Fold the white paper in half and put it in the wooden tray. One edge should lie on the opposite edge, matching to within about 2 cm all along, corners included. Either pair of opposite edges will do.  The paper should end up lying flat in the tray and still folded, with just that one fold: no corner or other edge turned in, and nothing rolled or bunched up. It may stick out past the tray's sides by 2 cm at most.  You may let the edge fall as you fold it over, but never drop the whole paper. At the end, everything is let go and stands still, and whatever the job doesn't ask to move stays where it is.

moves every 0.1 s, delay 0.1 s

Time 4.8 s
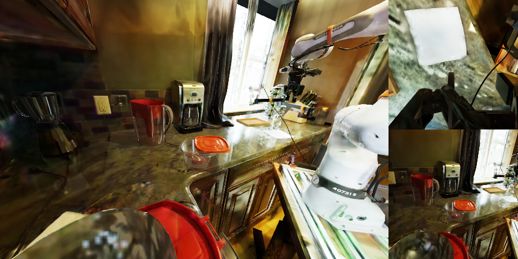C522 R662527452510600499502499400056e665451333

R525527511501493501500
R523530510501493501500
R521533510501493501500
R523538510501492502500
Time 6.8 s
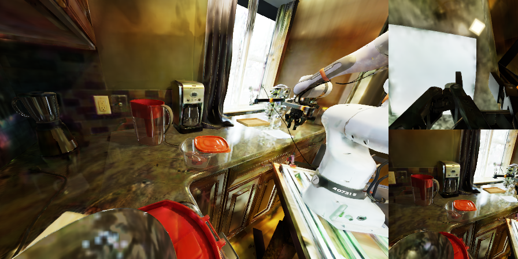C522 R681575455501600498524498403040e675457349

R499514507
R499513507
R499513506
R499511506
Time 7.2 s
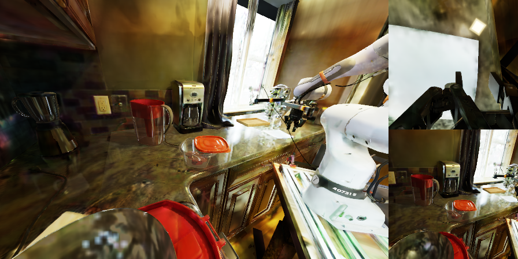C522 R682578456501600498525498403040e677458350

R499508506
R499506506
R499504506
R499504506
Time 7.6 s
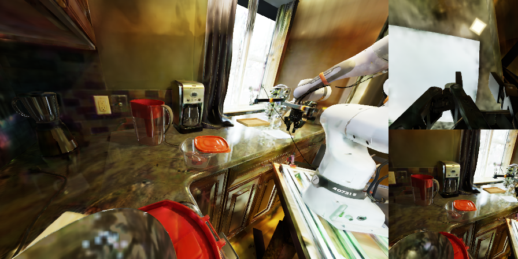C522 R682580456501600498526498403040e678459351

R499503505
R499502503
R500501502
hold
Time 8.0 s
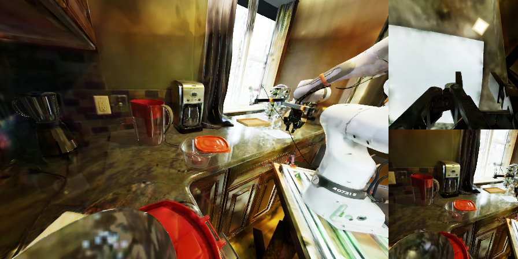C522 R681581457500600500525500403040e679460351

hold
hold
R501498501
R501498501
R501498501
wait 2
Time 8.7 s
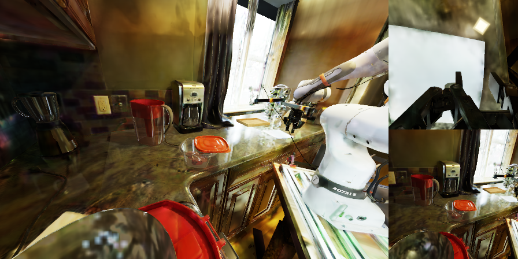C522 R681581457500600500525500403040e679460351

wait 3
R499513491
R498526484499501499500
R497526484
R495525488
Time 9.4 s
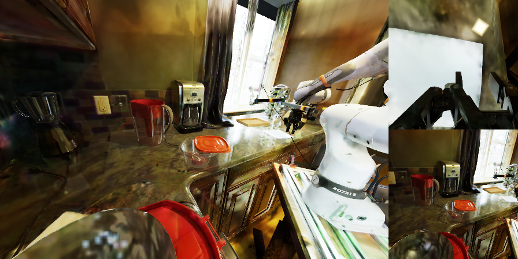C522 R682583456501600500525499403040e680460351

R496520494
R496517498
R496516499
R496514499501500502473
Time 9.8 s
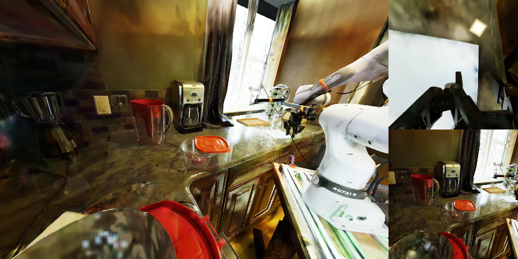C522 R682589453502600499524498403040e680461352

R496511499501500502473
R497509499502500502463
R498511496500500501473
R498509495500500501481
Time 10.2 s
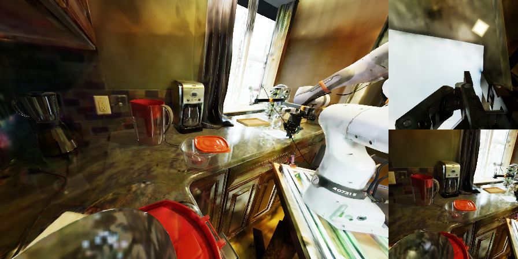C522 R681590454502600500524500403014e681462353

R497508496500500501491
R496495497500501502491
R496483498500501502491
R495463503
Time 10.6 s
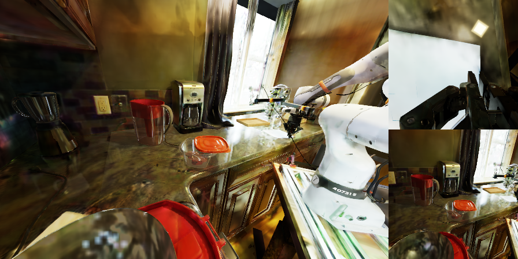C522 R681590455502600500525500403009e681462353

R495445507
R494435517
R494432524
R491447531
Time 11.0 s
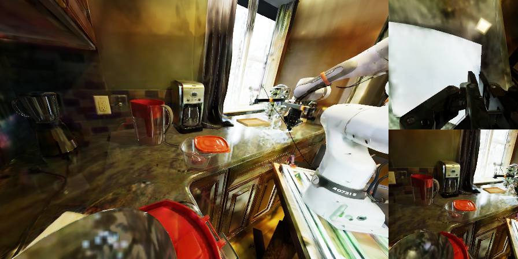C522 R680575460501600502522501403009e679460350

R489462535
R489477532498498501491
R488495533498498502491
R488507536498499503491
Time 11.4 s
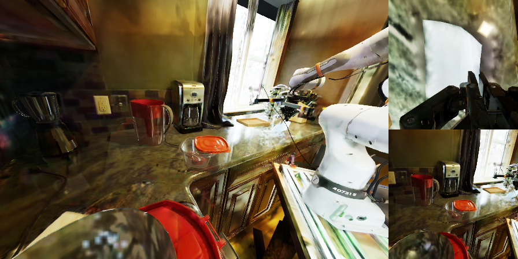C522 R678563470503600502524501403009e677460355

R490512530498500503491
R491523527498500503491
R494531525498500503491
R496531521498500503491
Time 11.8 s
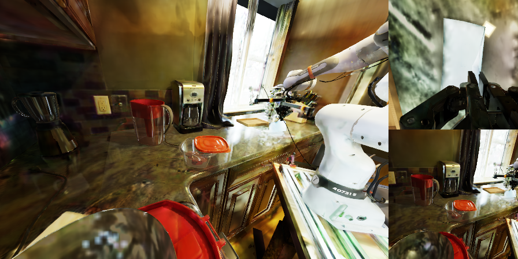C522 R675567479503600501524501403009e678464364

R495535522499500503491
R495536523
R496529520
R496527519
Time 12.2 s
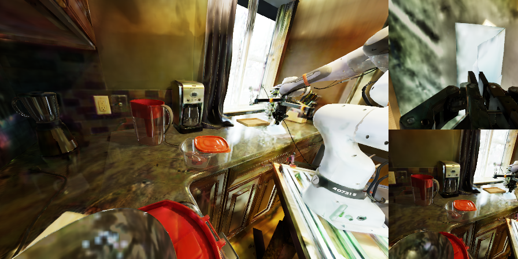C522 R673577484502600499525499403009e682471372

R498523517
R499516515
R500512512502501501514
R500508510502501501514
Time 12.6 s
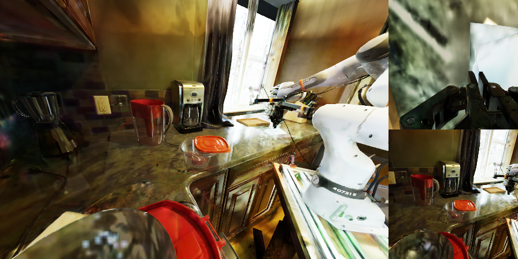C522 R672585487501600499525498403009e683476376

R498500508502501501531
R496494506501500500522
R493485504501500500514
R490479502501500500505
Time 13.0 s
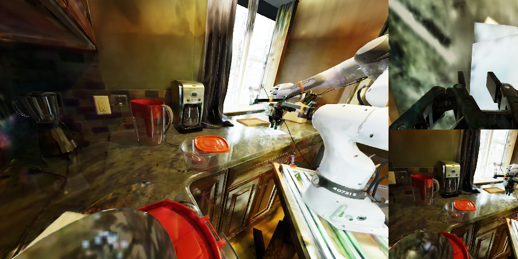C522 R672586488501600499524499403037e684477377

R492480500
R496484497
R500488495
R501491494
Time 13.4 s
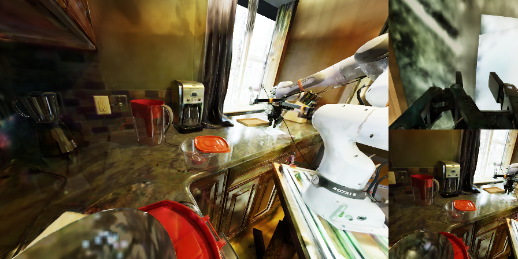C522 R669583490501600500524500403040e683477377

R501492494
R501492494
R501492495
R499494496
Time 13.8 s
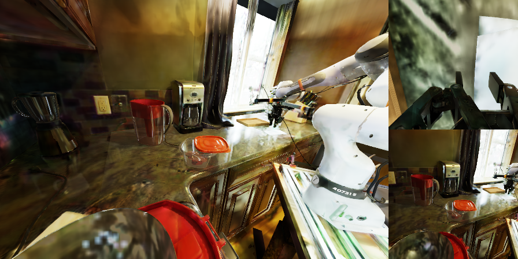C522 R670582489501600500524500403040e683476377

R498497496
R498499497
R498501498
R499502498
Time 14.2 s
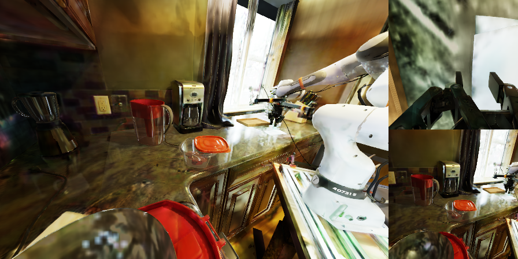C522 R670581489501600500523499403040e683475376

hold
hold
hold
hold
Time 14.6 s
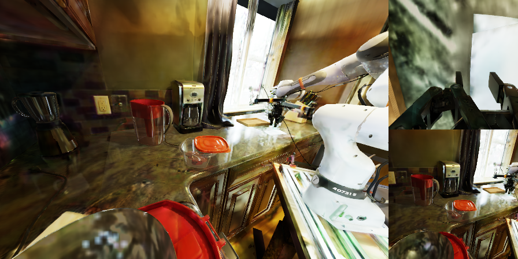C522 R669581488501600499523499403040e683475376

R500499502
R500499502
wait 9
R494513496500498500500
R488525491500497500500
R489530491
R493531493
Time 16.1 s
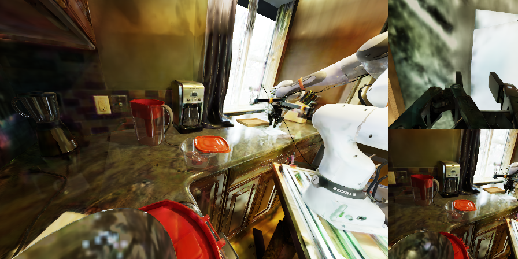C522 R667583487500600499525500403040e683475376

R498526498
R500523501
R500519503501500499473
R499516504501500499473
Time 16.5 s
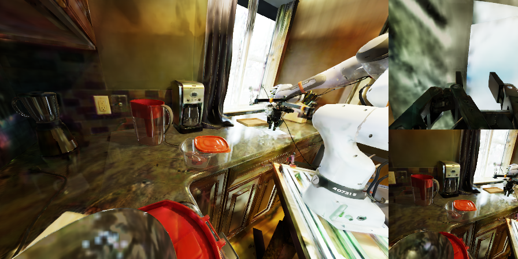C522 R667588485499600499527499404038e684476376

R498514504501501499464
R498514504501501499473
R499513502500501498482
R499511501499501498491
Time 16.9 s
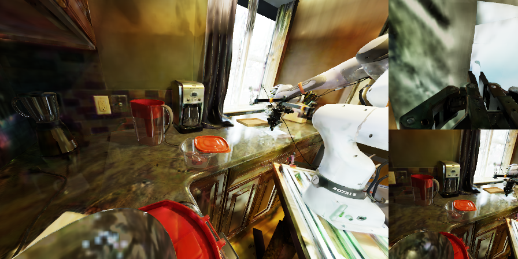C522 R667589486499600500527501404009e684477376

R499502501499501498491
R499492501499501498491
R499476503
R499461504500501499491
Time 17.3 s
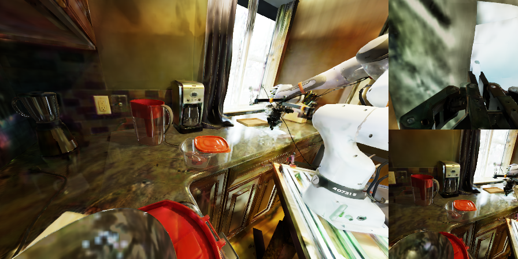C522 R666588486499600501528501404009e684476376

R498449511502501499491
R496442517504500500491
R492446528505499501491
R488452536506499501491
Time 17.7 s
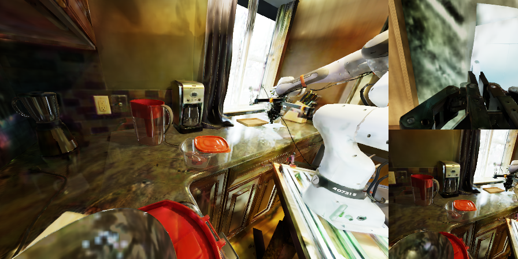C522 R665573491499600506527506404009e683474374

R487467541505499502491
R485479544504499502491
R485489542503498502491
R485500545503498503491
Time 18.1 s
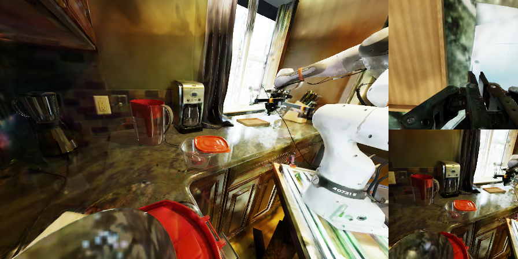C522 R661561502498599514529514405009e680473376

R486507547503499503491
R489511546503499503491
R490517549503499502491
R490522551504499502491
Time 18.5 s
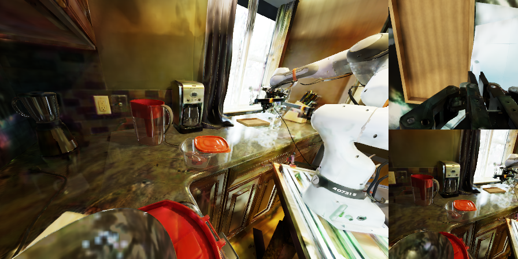C522 R656559514495598519530520407009e678478384

R490524549504499501491
R490529549504499501491
R490533549505499501491
R491534546505500501491
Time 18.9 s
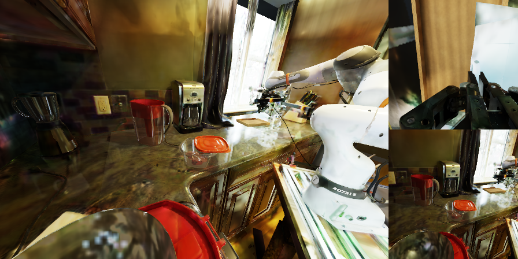C522 R652563525493597523531524408009e675486392

R492539544503500501491
R493544541
R494544538
R495544533
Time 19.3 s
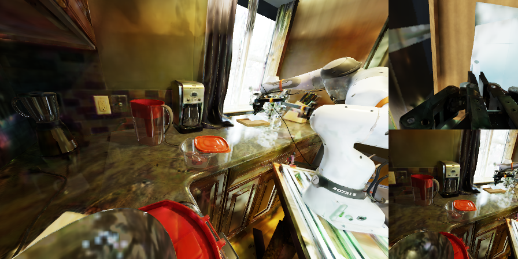C522 R648571535491596526531527409009e672496400

R497543529
R500535521
R502529515
R503521510
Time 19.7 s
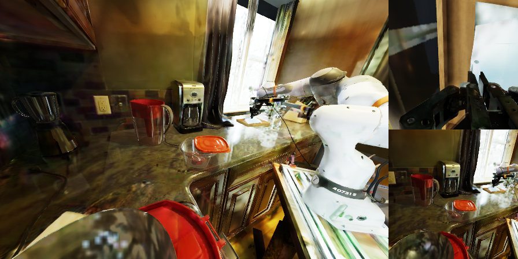C522 R646580541490596526531528409009e668504406

R504516508
R503513507501501497514
R502511507501501497511
R501508506500501497528
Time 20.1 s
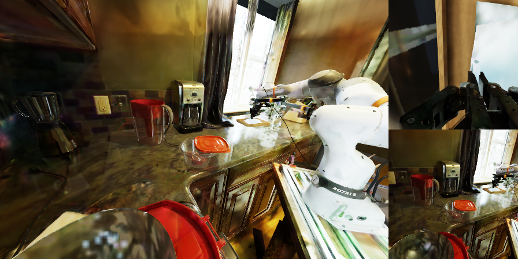C522 R647582542490596526531528409013e667506407

R501506505500501497520
R501496505500501497517
R501487503500501497510
R503467499497500497515
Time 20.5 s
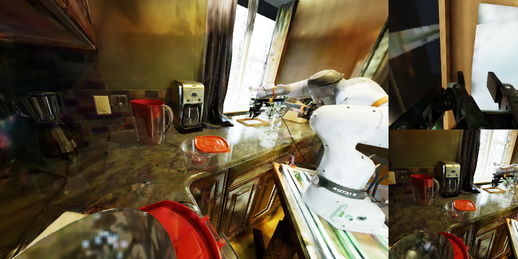C522 R647581543490596527530529409037e667506407

R506451493494500496514
R510439485491500495529
R511435480490501495520
R512437474489501495537
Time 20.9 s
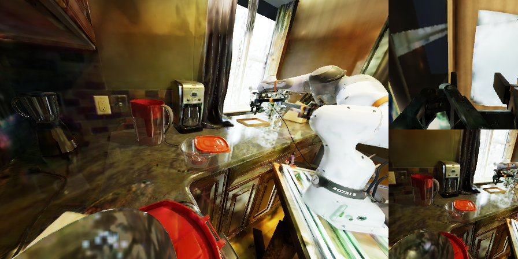C522 R649566542492597524531525408055e665501406

R514441470489501496530
R510463478491501497521
R506484487494501498512
R502501494496500499500
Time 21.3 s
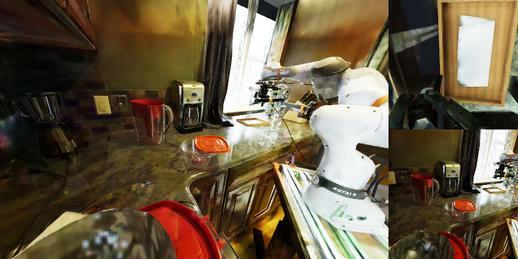C522 R653546535496598517532517407087e662494404

R499511497496500500500
R499512497496501500500
R499511498497501500500
R500509500
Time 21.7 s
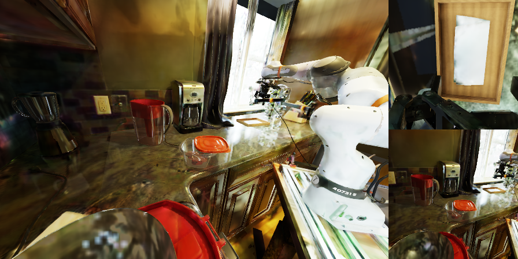C522 R653546533496599515533515407089e661493405

R500506501
R501502501
hold
R502498500
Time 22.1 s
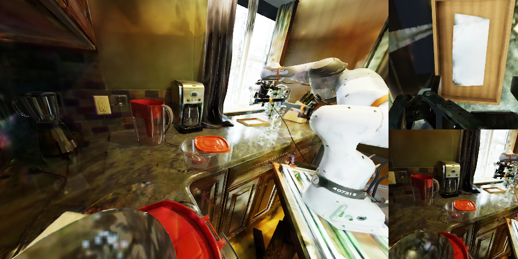C522 R653548533496599513532514406089e660495405

R501498500
hold
hold
hold
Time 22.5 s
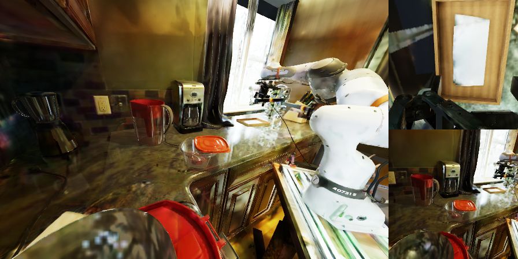C522 R653548533496599513532514406089e660495406

hold
hold
hold
hold
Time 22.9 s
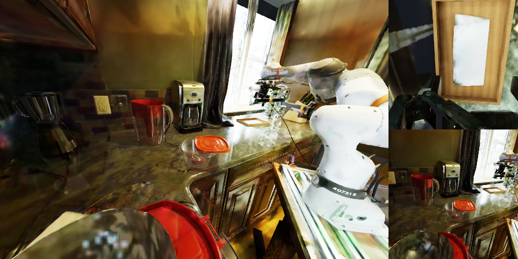C522 R653548533496599513532514406089e660495406

hold
hold
hold
hold
